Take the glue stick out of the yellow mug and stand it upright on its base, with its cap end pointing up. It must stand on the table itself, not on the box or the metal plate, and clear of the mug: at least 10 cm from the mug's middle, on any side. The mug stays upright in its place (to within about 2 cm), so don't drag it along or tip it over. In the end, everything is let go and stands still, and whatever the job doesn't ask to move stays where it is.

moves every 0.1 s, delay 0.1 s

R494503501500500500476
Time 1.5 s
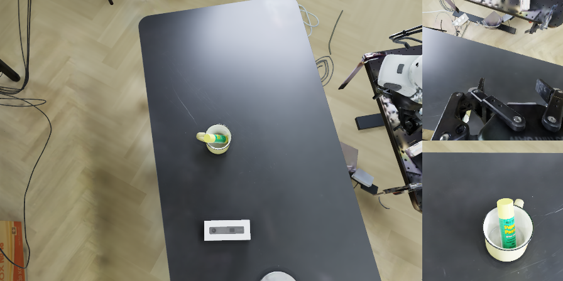C573 R608693326508600503542500409084e715606362

R489505501500500501476
R474512503499500502479
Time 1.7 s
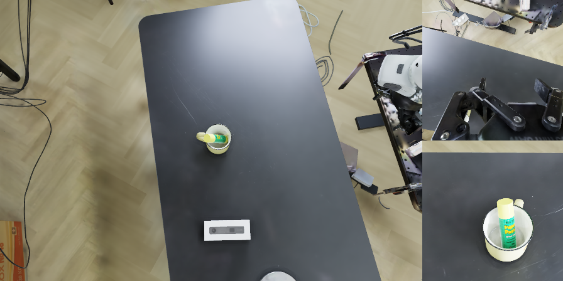C573 R608694326508600503542500409076e715606362

R460518505499500503489
R443526509498500504500
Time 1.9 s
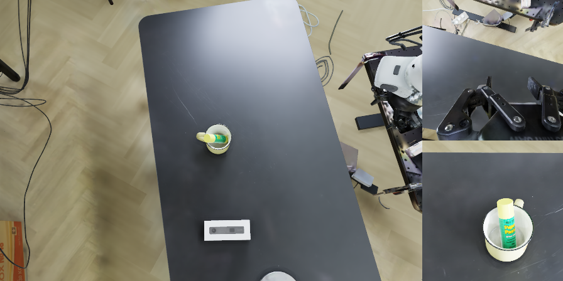C573 R605696326506600502541499409060e712606361

R429531512498499504500
R419535514499499505500
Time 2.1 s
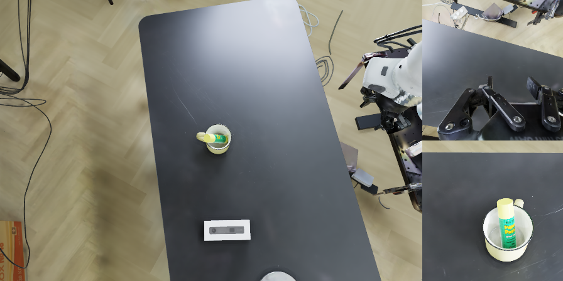C573 R599699326504600501541499409060e708605360

R413537514499498505500
R411537513500498505500
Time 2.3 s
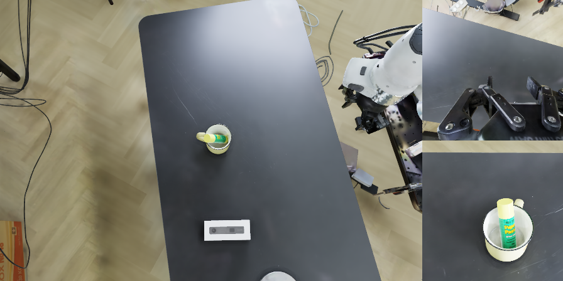C573 R589704328501600499540499409060e699605359

R410537513499498505500
R410537512499498505500
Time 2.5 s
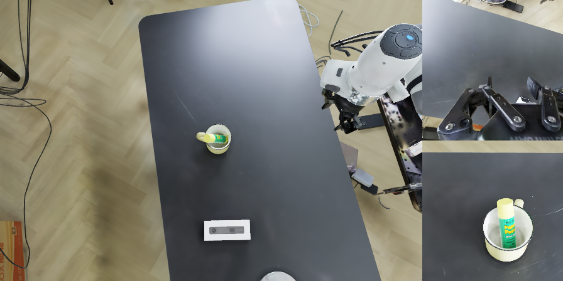C573 R574712330497600498540499409060e686606356

R410537512499498505500
R410537511498498505500
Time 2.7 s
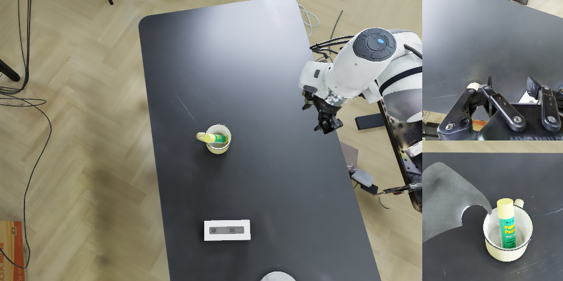C573 R565716331495600497541500409060e678607355

R409537510498498505500
R409537508497499505500
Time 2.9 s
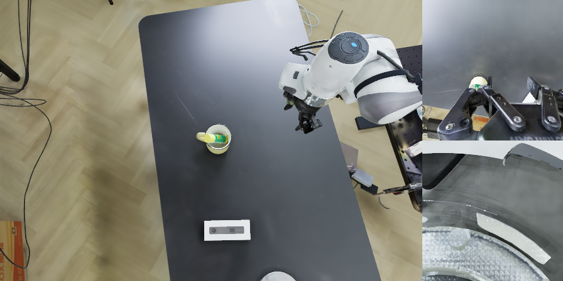C573 R551723334492600497541501409060e666612353

R409538508496499505500
R410539507496499506500
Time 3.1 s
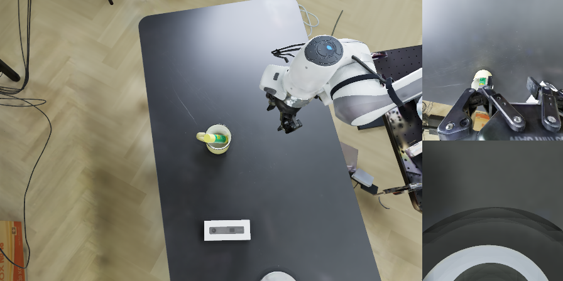C573 R542727335490599497541501409060e658616352

R410540507496499506500
R416543505496499506500
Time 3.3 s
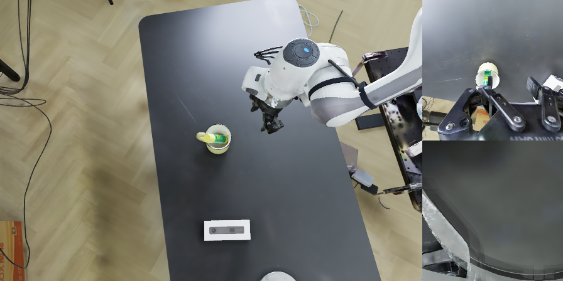C573 R531733336487599495541501409060e649622352

R421545503496498505500
R433543501496498505500
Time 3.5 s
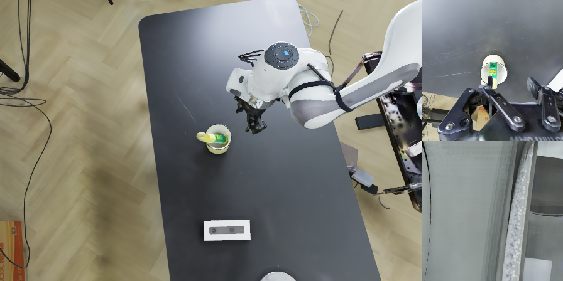C573 R521739338485599495541501409060e641629352

R443540498496498504500
R457530497497499503500
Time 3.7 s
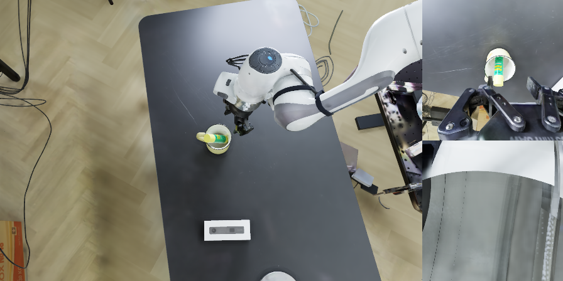C573 R511748339483598494541501409060e633639352

R467521496497499503500
R476509496497499503500
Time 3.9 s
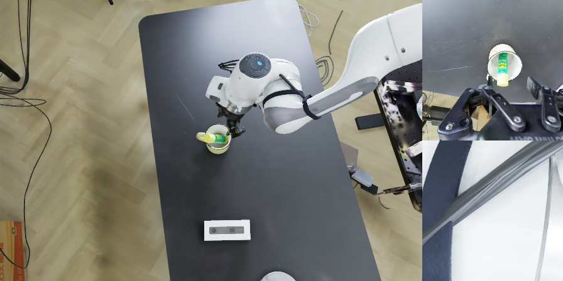C573 R508751338483598494541501409060e630643351

R483502497497499502500
R488497498497499502500
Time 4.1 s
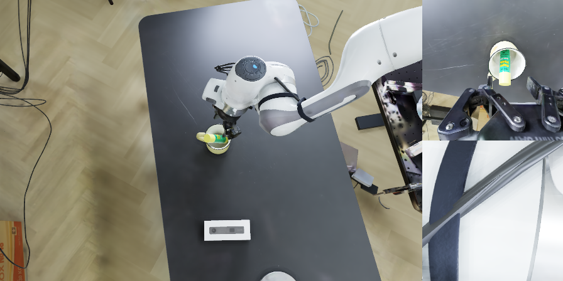C573 R505754338482598494541502409060e628646351

R491496498497499501500
R493497498497498501500
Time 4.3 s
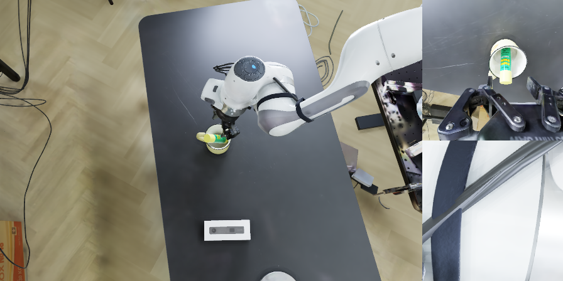C573 R504753338481598493541502409060e628647351

R494498498498498501500
R495499499
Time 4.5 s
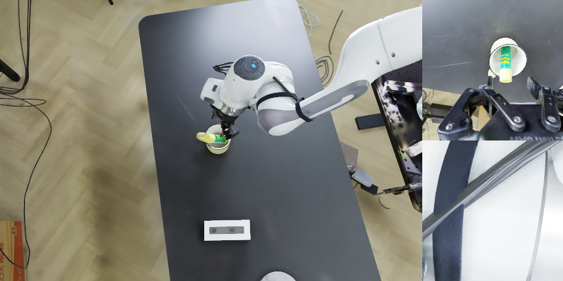C573 R504753338481598492541501409060e627647352

R497500500
hold
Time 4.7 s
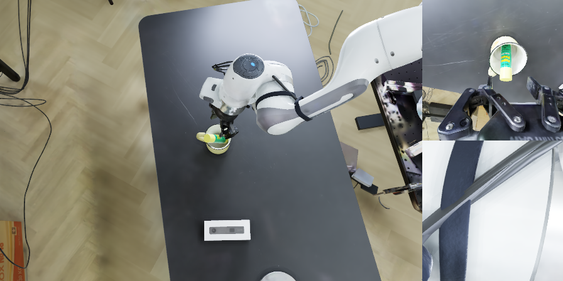C573 R503753338480598492542501409060e627647352

hold
hold
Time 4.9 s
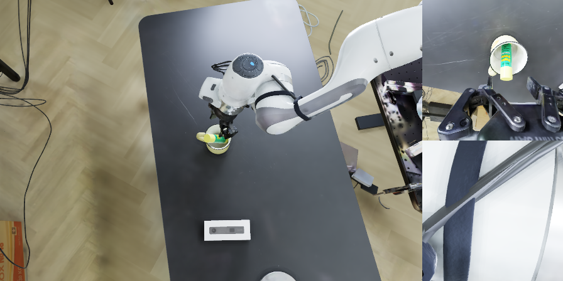C573 R503753338480598491542500409060e627648352

hold
hold
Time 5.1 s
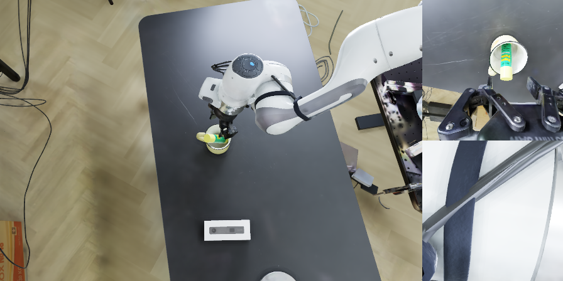C573 R502753338480598491542500409060e627648352

hold
R499503498499501499500
R496506497
R491514494497502499500
R486521491496502499500
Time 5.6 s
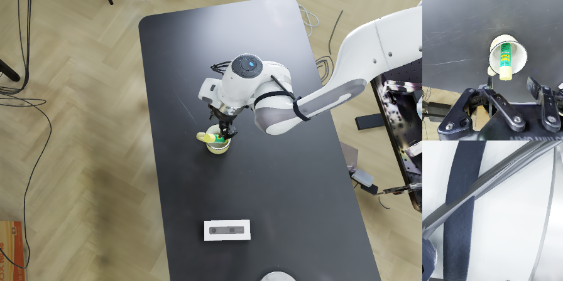C573 R502754337480598490542499409060e626649352

R484529490495502499500
R482534490496502499500
